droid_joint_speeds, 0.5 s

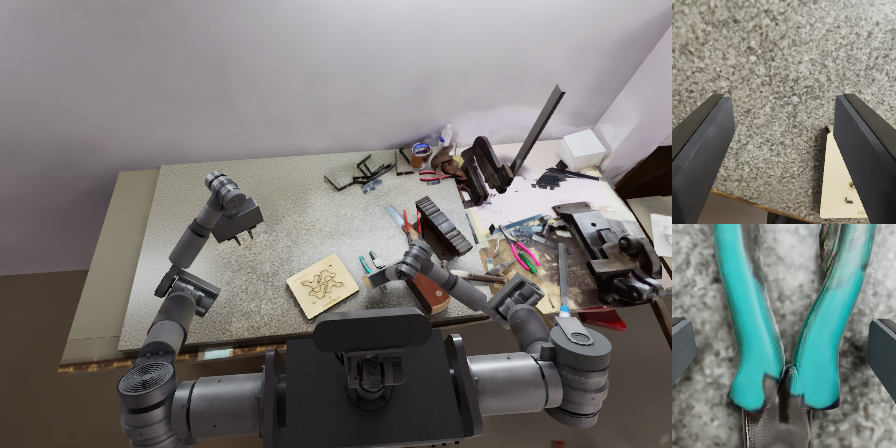R joints 140 -78 -143 -94 34 93 34, 447 -112 20, 39 17 -90, 38 -93 -1, 64. L joints -138 -80 129 -97 -43 125 -79, 522 322 210, 0 -1 -100, 46 -89 1, 37. Camera -95 45 1246, 53 -2 -85, -7 -100 -2

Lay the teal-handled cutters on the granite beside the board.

[0.00, 0.00, 0.00, -0.01, 0.00, -0.01, -0.02, 0.63, 0.00, 0.00, 0.00, 0.00, 0.00, 0.00, 0.00, 0.56]
